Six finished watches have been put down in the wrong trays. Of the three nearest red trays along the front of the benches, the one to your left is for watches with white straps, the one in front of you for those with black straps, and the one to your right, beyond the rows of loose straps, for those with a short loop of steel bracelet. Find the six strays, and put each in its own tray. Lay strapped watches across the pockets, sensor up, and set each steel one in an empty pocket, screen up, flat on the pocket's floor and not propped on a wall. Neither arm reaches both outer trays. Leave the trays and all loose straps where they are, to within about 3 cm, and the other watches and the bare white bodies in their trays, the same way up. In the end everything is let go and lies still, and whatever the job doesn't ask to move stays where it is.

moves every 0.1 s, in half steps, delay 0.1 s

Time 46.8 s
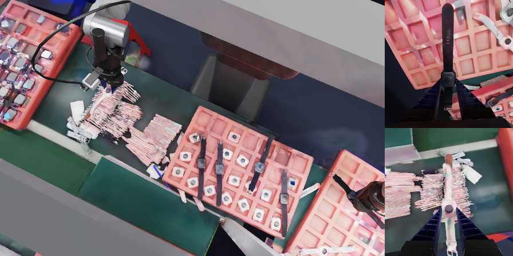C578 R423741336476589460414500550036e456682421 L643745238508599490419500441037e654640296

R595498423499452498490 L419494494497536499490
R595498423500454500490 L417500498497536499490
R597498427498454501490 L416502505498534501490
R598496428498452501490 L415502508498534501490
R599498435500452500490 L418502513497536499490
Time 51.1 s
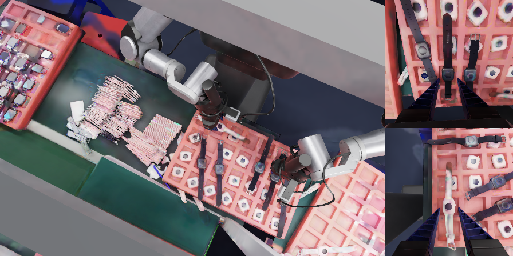C578 R527752308540589477456496410047e455699367 L581752259490598483412499547047e645667289

R444452473504512495500 L477474520498534501500
R433442468501514497500 L469470526497542499500
R423434467498516496500 L458480539499548498500
R417430468495516496500 L449488548500552500500
R406436469495516498500 L443494554499554503500
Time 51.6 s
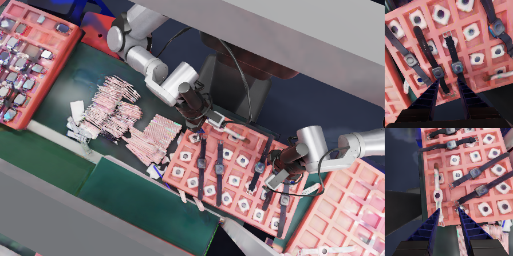C578 R510737302541587474445501417047e446692368 L572747266484598486437500577047e643667286

R402442471495516498500 L442496557499554503500
R397454479496518497500 L439500559501554502500
R392464486496520497500 L437500560499554503500
R388480504496520497500 L432500562499554503500e448548485
R387492518498518496500 L430500568501554502500e437552484
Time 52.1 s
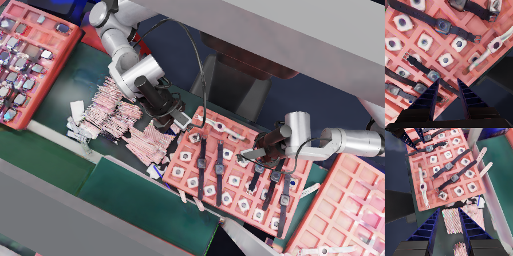C578 R484726298539585464433499426047e437681379 L556746281477597495482500598047e632675282

R390500537498518496500 L425498571502554504500
R392502545496520497500 L421498573500554504500
R400504559499518498500 L419500574499550503500
R407504567499518498500 L422502574501546502500
R422502565499518498500 L433514561497538504500
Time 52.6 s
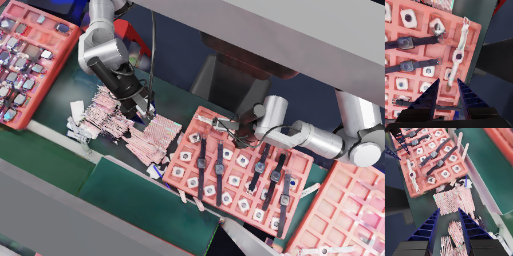C578 R460725308536583457424499435047e437674400 L537746299475597507525500597047e615685278

R435504565499516498500 L446526548491530505500
R454502550499510498500 L470534532493518504500
R467502541499508498500 L485534519496510502500
R484502520 L499522507e496500500
R496504509 L500508504
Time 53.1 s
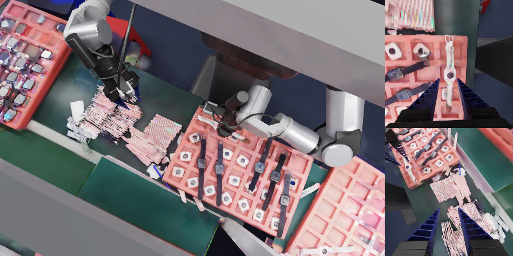C578 R448725320533582452418499443047e443671414 L527752308473596507544506590047e603690279

hold
hold
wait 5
L503506501
L504512500
L506516499500502500500
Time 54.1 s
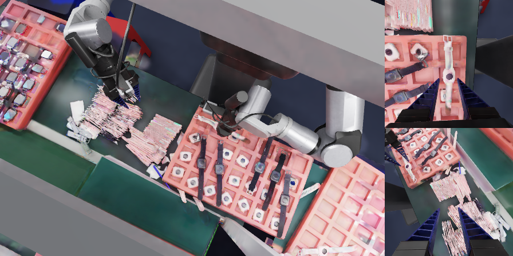C578 R448726321533582452418500443047e443671415 L527754308473596507544506590047e603690279

L506518499
L504518498
L502518499
L502518499
L502518499
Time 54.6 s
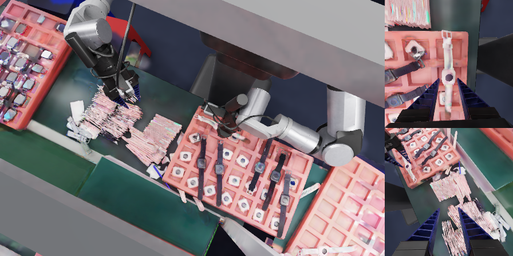C578 R448726321533582452418500443047e443671415 L528758308473596507545506589047e604691280

L500516500
L500514500
L498508501500502500477
L498502501500502500477
L499500503498500501487
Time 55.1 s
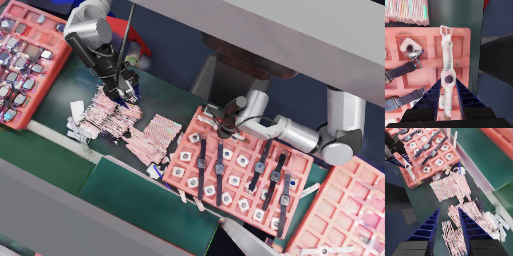C578 R448726321533582452418500443047e443671415 L528761307473596507545506589037e605692281

L499500503498500501488
L499492503500502500488
L501484502
L497478499
L496478497
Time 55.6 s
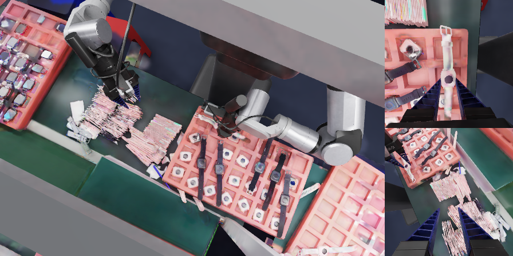C578 R448726321533582452418500443047e443671415 L528759308474596508546505589037e604691280

L498486496
L498494496
hold
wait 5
L502480495502496499490
L504462491505492497490
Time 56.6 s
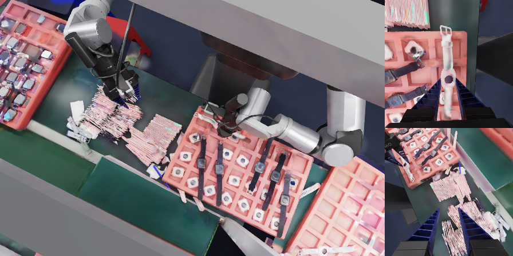C578 R448726321533582452418500443047e443671415 L529756308474596508545505589037e605690279

L511452471506478499490
L523450454508466498490
L536460432504456498490
L542470418500448500490
L553486414502446499490
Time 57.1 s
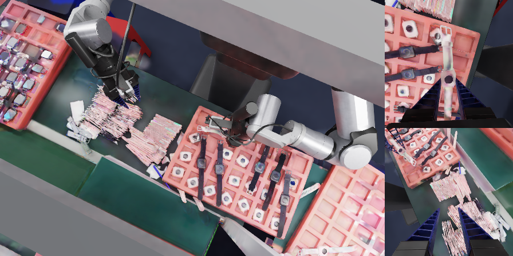C578 R448726321533582452418500443047e443671415 L536745294474596503512500599037e613684277

L554496411502446499490
L560502413501446497490
L562502414499446498490
L569502417500446500490
L573502421502446499490
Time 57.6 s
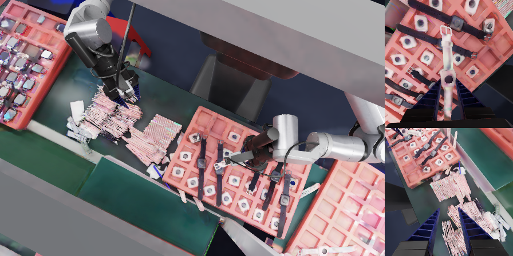C578 R448726321533582452418500443047e443671415 L551744271476596490463500593037e629676280

L578502426502446499490
L579502427502446499490
L584504429502446499490
L584502429502446499490
L587502434502444499490e530488525
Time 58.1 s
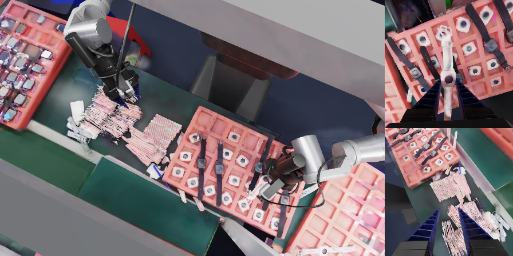C578 R448726321533582452418500443047e443671415 L572744252484597481423500564037e641668285

L587502434500444500490e525494525
L592502439502446499490
L593502440502446499490
L596502443502444499490
L597502447502444499490
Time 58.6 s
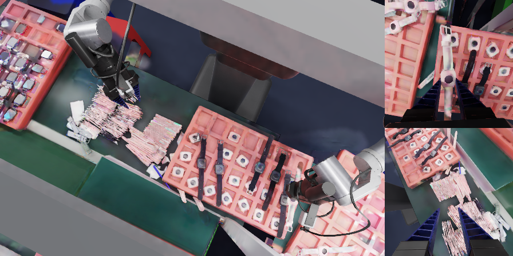C578 R448726321533582452418500443047e443671415 L595744236495597477402499518037e647665290

L599502448502446499490
L599502453502446499490
L603500455500444500490
L602500458500444500490e499510503
L602508462502444499490e492518498
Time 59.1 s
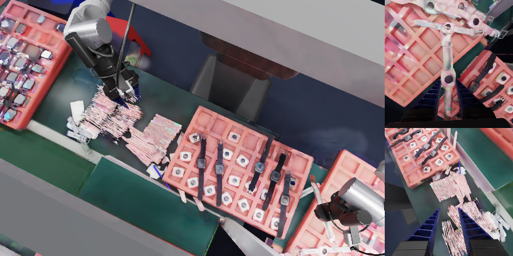C578 R448726321533582452418500443047e443671415 L621744223508597478405500468037e648664291

L600516466503444501490
L595534469501446502490
L589550474501446502490
L571562484501450502490
L558562489500456500490
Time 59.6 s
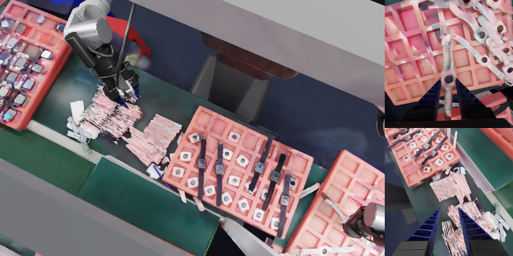C578 R448726321533582452418500443047e443671415 L644753215516597484431499427037e643669288

L536554494499472503490
L521546497497484504490
L509538500498492501490
L504536503
L499528503
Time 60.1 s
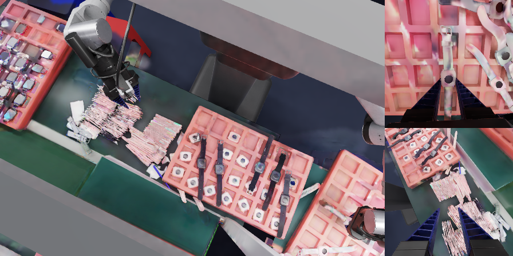C578 R448726321533582452418500443047e443671415 L649764214516598485443497418037e637675285

L502522504
L501512502500502500514
L501504502500502500505
hold
hold
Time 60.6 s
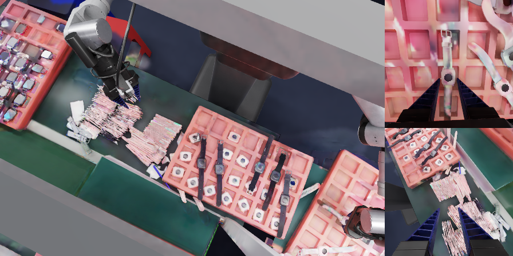C578 R448726321533582452418500443047e443671415 L650767215516598485443497418043e636676285

hold
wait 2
L500492500
L500482500
L500468500500498500506
L498460501500498500506
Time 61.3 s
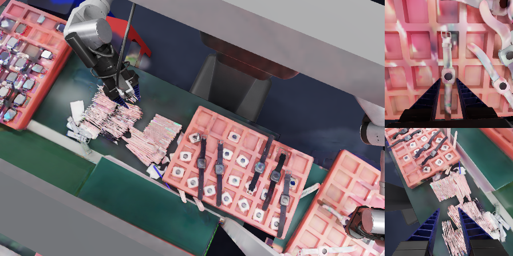C578 R448726321533582452418500443047e443671415 L650764215516598485443497418044e637675285

L499474498
L500492500
L499500503
hold
hold
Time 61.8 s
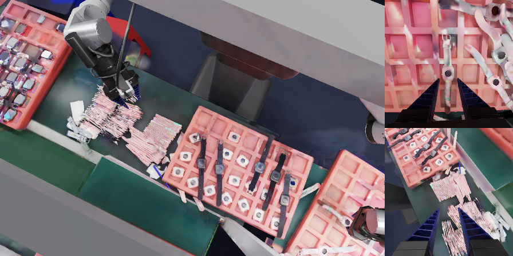C578 R448726321533582452418500443047e443671415 L650760215517597485443497418047e640672287

hold
L494486510499500494500
L488472520500500487500
L482460526495504482500
L480456529490504482500
L481464528492506489500
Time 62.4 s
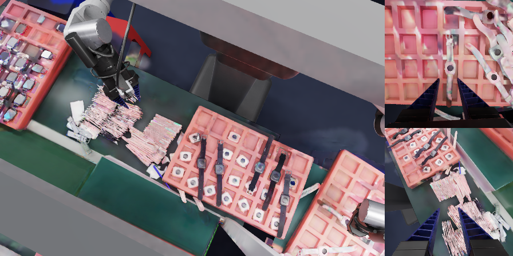C578 R448726321533582452418500443047e443671415 L647753220527594482444500417047e645670290

L484472520493506492500
L494486510496502493500
L496496502
L501502502
L501502502
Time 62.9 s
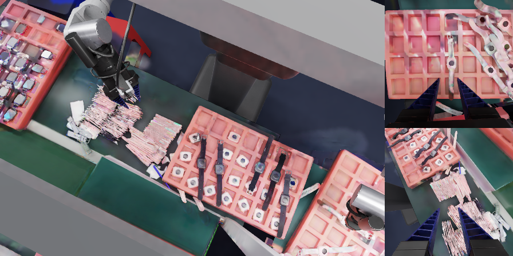C578 R448726321533582452418500443047e443671415 L645749222530593478442500418047e649667294

hold
hold
hold
hold
hold
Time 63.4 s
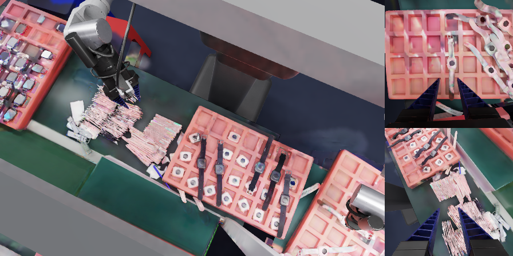C578 R448726321533582452418500443047e443671415 L645749222531593478442500419047e649667294

hold
hold
hold
hold
hold
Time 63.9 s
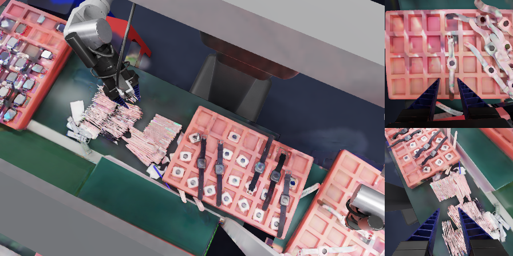C578 R448726321533582452418500443047e443671415 L645749222531593478442500419047e649667294

hold
hold
hold
hold
hold
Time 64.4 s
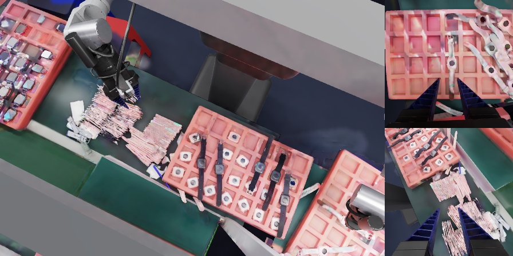C578 R448726321533582452418500443047e443671415 L645749222531593478442500419047e649667294

done
